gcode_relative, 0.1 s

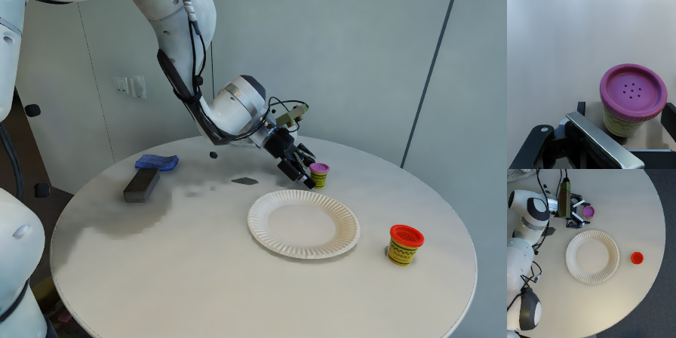R 580 -276 18, -6 -82 -57, -100 7 1, 75. Camera -51 -359 339, 83 35 -43, 40 -92 2

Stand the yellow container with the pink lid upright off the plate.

G91 G1 X0.0 Y0.0 Z0.0 A0.0 B0.0 C0.0 S74.4
